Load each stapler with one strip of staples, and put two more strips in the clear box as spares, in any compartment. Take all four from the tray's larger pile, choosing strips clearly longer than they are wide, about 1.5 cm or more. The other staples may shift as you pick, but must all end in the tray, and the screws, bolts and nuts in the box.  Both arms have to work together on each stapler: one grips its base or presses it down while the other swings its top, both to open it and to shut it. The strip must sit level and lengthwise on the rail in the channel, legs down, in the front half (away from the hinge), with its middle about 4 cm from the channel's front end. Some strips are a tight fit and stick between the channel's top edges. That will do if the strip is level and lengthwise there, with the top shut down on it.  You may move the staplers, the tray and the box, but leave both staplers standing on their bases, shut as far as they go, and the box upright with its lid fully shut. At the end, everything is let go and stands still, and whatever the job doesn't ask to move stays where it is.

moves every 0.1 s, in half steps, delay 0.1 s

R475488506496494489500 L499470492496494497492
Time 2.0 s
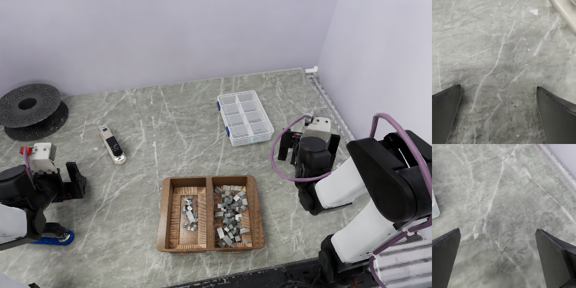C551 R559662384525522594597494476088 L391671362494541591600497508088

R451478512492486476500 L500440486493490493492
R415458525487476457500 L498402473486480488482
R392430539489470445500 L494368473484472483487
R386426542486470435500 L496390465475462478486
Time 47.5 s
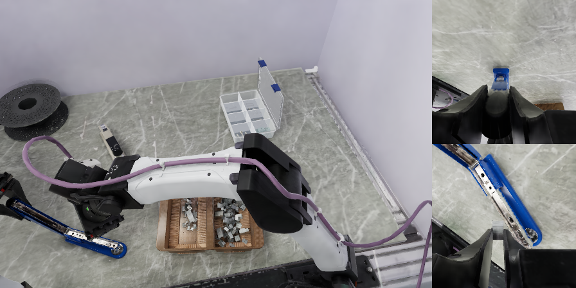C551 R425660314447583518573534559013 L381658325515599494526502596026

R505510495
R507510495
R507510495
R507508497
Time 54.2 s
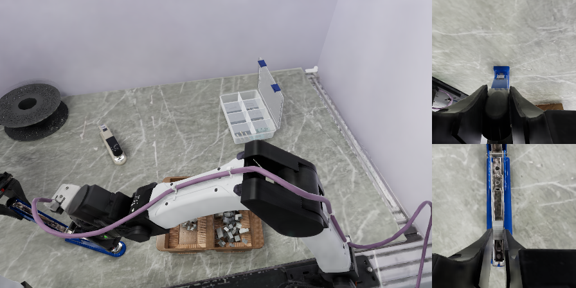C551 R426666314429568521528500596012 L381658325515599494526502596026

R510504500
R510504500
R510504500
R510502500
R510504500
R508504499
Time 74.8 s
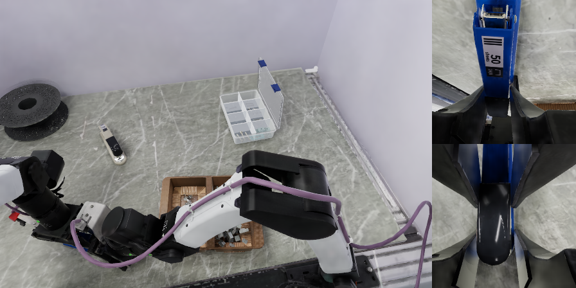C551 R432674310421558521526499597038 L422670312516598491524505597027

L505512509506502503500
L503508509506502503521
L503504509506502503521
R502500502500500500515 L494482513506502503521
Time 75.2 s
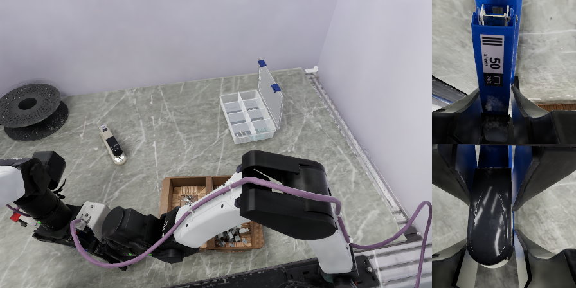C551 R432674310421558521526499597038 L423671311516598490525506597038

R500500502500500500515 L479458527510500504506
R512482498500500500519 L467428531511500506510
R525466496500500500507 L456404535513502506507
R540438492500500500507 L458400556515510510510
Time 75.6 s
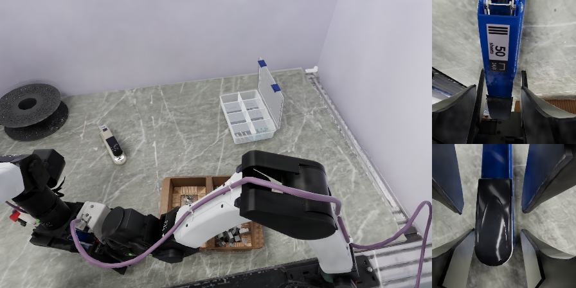C551 R432674310421558522526499597056 L423667312518598488524507597054

R548412490 L464404573516518515506
R547378487 L474430607519532523506
R541354484501500508500 L481460631520540530500
R539370484 L482486647522546536500
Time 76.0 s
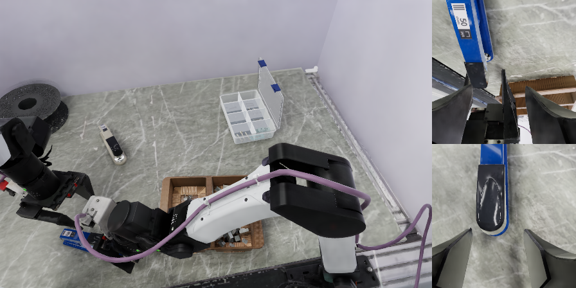C551 R438665310422559522527498596060 L420654324516599493529502596063

R535396485 L478494661528546539500
R522434487 L472496670534546542500
R510458487 L471494680538548543500
R500464486 L472492686540548543500
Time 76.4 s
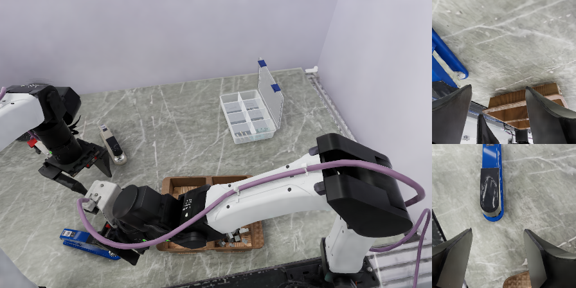C551 R444654310423559524528498596060 L421656345504600495549502587063

R494458487501496508500 L471490688540550543500
R488452488500496510500 L471488688540548543500
R487452490500496510500 L472486686539550545500
R489460494500498510500 L470482661536542540500
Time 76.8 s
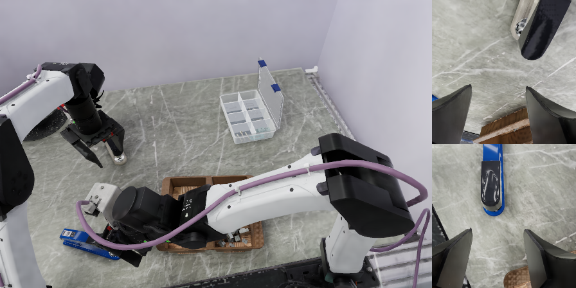C551 R445654309424560523527498596060 L422658371492599508567500574063

R495478495499498506500 L470478635530536537500
L468472584523524530500
R500510498 L469466554520514524500
R500510498 L471464528515508519500
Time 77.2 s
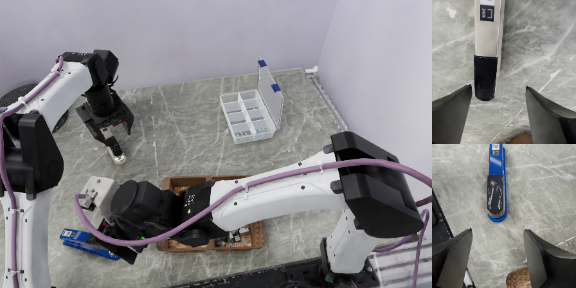C551 R443648309421557523527499596060 L421661388485597518578501563063

R500510498 L475464528517506517500
R500510498 L475464528518504515500
R500510498 L477462529518502515500
R500510498 L479464529518502513500
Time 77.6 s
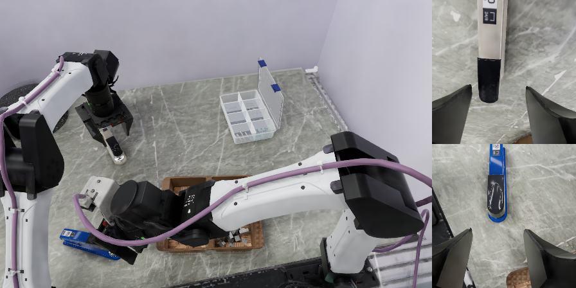C551 R443648308421557523527499596060 L420661387482597518580503561063

R500510500 L485464528516500511500
R500510500 L490470523513500506500
R502510500 L496476513510500504500
R502508502 L499486506
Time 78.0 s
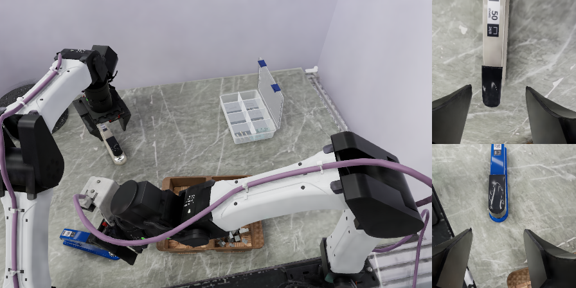C551 R443648308421557522526499596060 L418657391478595523580504560063

R502508502 L502494498
R502508502 L502494498
R502506502 L503494496
L503496496
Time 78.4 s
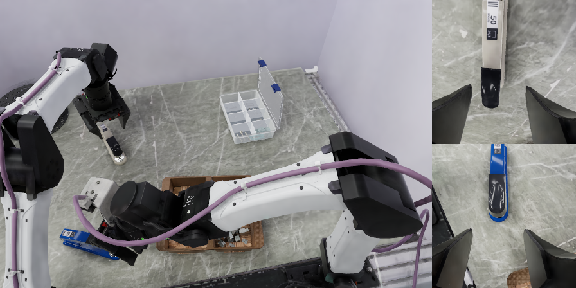C551 R443649308421557522526499597060 L418656392477594525580504560063

L503500496
L503504496
L503506496
L503506496
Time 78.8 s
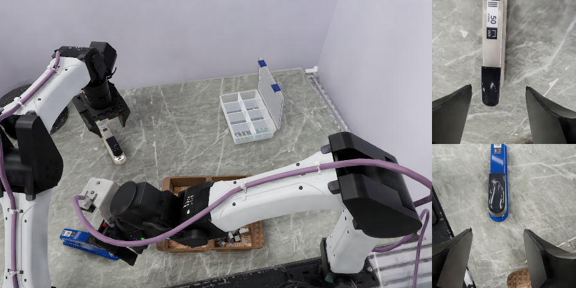C551 R443649308421557522526499597060 L418655392477594526580503560063

L501506496
L501506496
L498520489498502498494
L492534485498506498494
L490552484498510498488
L490554496505510497490
L492556511509508497488
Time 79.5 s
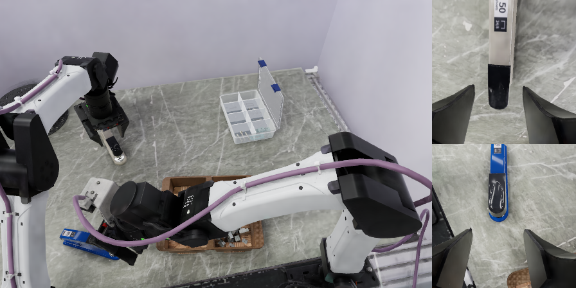C551 R443649308421557522526499597060 L417662387477595522581506558054

L495558517509506495493
L498536524511504496490
L498518524509502495493
L497506520507500497495
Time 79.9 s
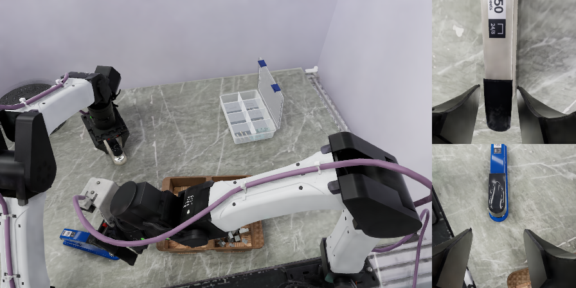C551 R443649308421557522526499597060 L418669387478594524583506555041

L496504513
L496504510
L495504507
L497504508503500496494
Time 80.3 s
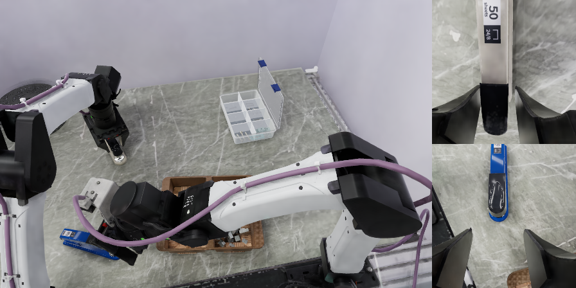C551 R443649308421557522526499597060 L418669388478594526583504555039

L495504505500500498494
L498504502500500498488
L500504498498500500488
L502504498498500500488
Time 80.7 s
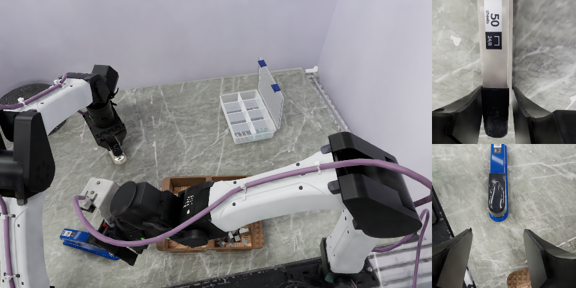C551 R443649308421558522526499597060 L417669389479594527583503556029

L502504498498500500488
L502504498498500500494
L502504498498500500494
L502504498498500500494
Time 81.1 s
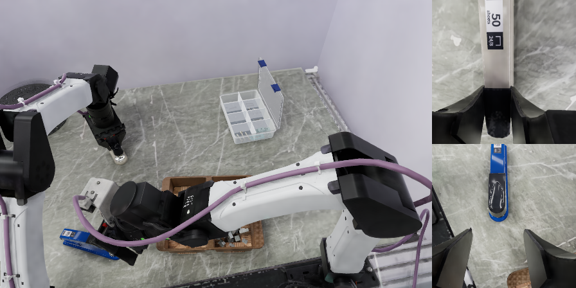C551 R443649308421558522526499597060 L417669389479594527583503556027

L500504498498500500504
L500504498
L500504498
L501504482495494495500
L502506466491486490500
L502508438484474483500
L502510411480464476500
L502512389474456471500
L503512379471454469500
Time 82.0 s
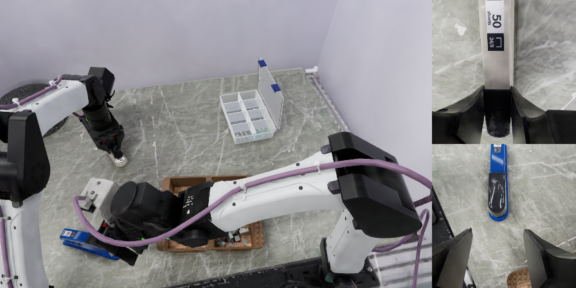C551 R443649308421558522526499597060 L417670384483596523578499562027

R492504525502502502500 L506512377469452469500
R484506548502504502500 L508512378466452470500
R470512584501506504500 L508510376466452470500
R457516617503508507500 L508510376466452470500
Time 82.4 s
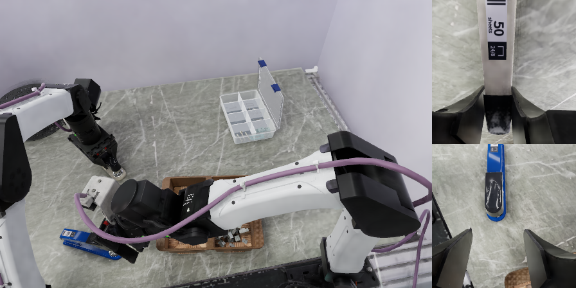C551 R444651311422559523527499596060 L416671371494599512564494577027

R440506632504508511500 L508510374464452470500
R428486632506506515500 L508508376464452470500
R430472608507500519500 L509506392468460474500
R437468587507498519500 L509504404471466479500
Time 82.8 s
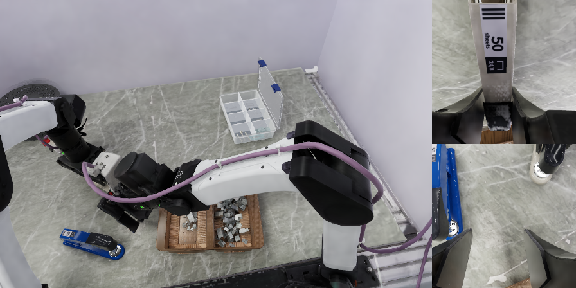C551 R440658331427561529536499593060 L417672356507600501545495589027

R453470551507496517500 L510504429478478486500
R461470526506494513500 L509502447483484493500
R468468511506494513500 L505500456484490497500
R470464509506494513500 L502500462486494500500
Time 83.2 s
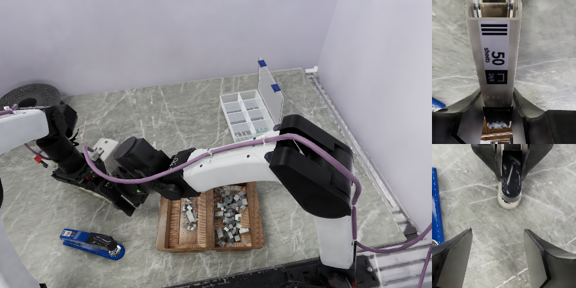C551 R437658338425560529536499593060 L417673350514599497536498593027

R472468510506496511500 L502502464486494500500
R472468512506496511500 L502500464488494500500
R476472512504498511500 L502500466488496500500
R485482508503498509500 L501500472490498500500
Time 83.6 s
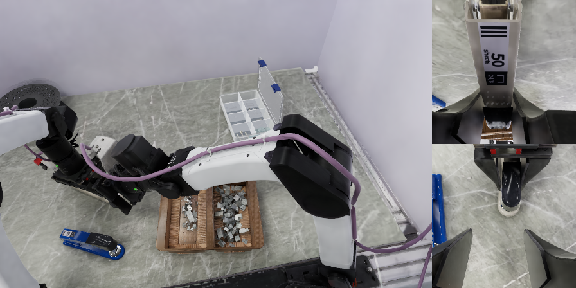C551 R434656338423557529535499594060 L418673348515599495535499594027

R495496505 L498500486494500501500
R499502504 L497500495
R502506502
R502504500 L497500506
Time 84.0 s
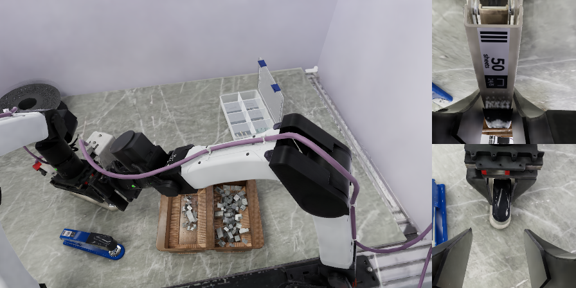C551 R433654339421554529534499594060 L418673344516598491534504594027

L497500506
L497500506
L497500506
L497500506
L497500506
L497500506
L497500506
R496518501 L497500506
R487534504 L497500506
R476560508 L497500506
R467582513 L497500506
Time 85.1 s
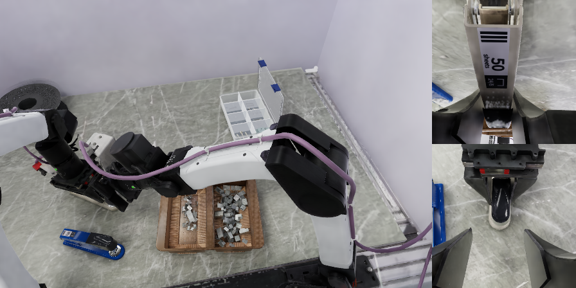C551 R432656340421555529534499594060 L418673344516598490534504594027

R461580514 L497500506
R457564515 L497500504
R455540517503500509500 L497500504
R450526518504500511500
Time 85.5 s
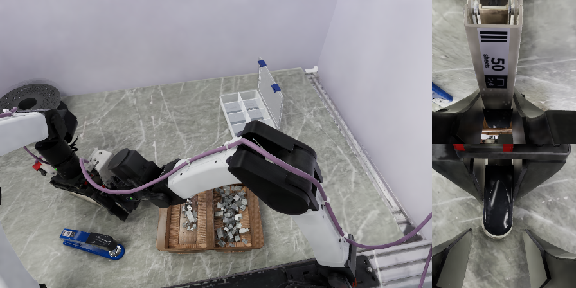C551 R429672341424559528534499594060 L418673344516598490534504594027

R463510514505500509500
R476500508503500507500
R491500503
R496500501
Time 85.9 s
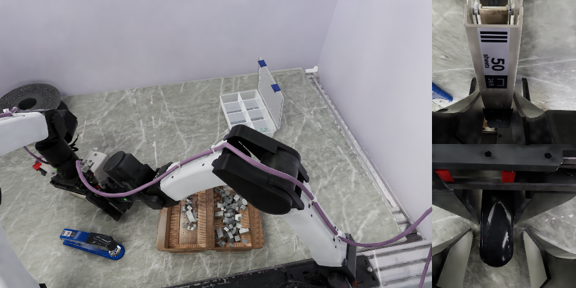C551 R424674343422555529534499594060 L418673344516598490534504594027

R496498501502500502494
R496500501502500502494
R496500501502500502488
R498500502500500500488
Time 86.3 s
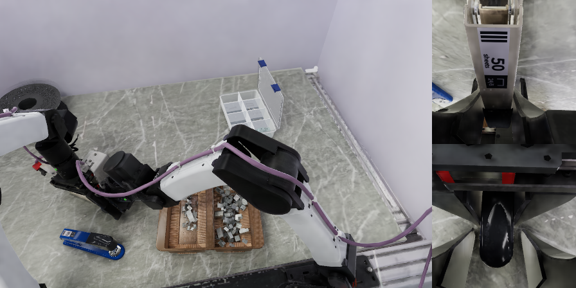C551 R423674343421555529534499594053 L418673344516598490534504594027

R498500500500500500488
R500500500500500500488
R502502500500500500488
R502502500500502500488
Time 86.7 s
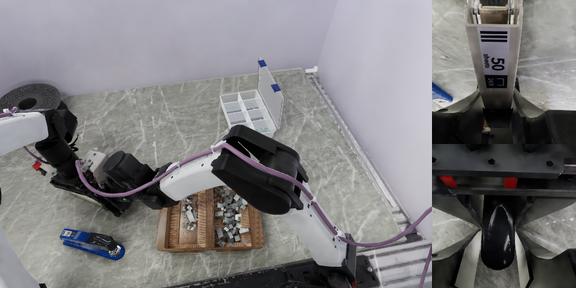C551 R423674343421554528533500594039 L418673344516598491534504594027

R502502500500502498488
R502502500500502498494
R502502500500502498494
R502502500500502498494
